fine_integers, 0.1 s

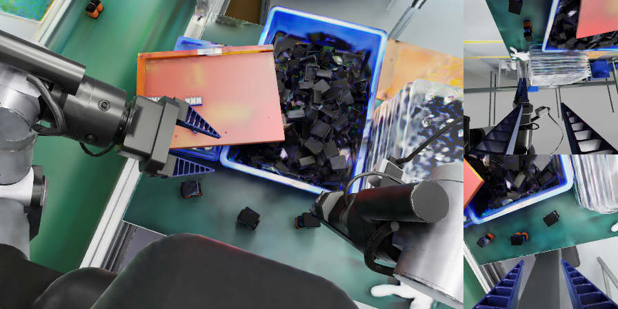R 256 -157 261, 16 13 -98, -29 -94 -18, 57. L 294 74 343, 14 -79 -60, 99 13 5, 57. Camera 143 -10 835, 30 10 -95, 30 -95 0
25635,-15717,26058,-29410,4537,-2085,5738,29418,7362,34338,15449,17171,-7210,5705

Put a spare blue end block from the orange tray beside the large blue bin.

25635,-15705,26067,-29399,4522,-2089,5780,30452,6255,32522,17218,16362,-6119,5712
